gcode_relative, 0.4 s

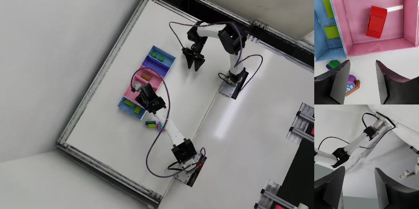R 266 -213 146, -6 94 -33, -75 -26 -61, 53. L 401 85 137, 44 -6 -90, -17 -99 -1, 46. Camera 276 203 1336, 6 -10 -99, -88 -48 0

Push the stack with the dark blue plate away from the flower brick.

T1 G91 G1 X0.0 Y0.0 Z0.0 A0.0 B0.0 C0.0 S51.5
T2 G91 G1 X-40.2 Y36.6 Z-12.9 A0.0 B-2.9 C15.1 S65.3
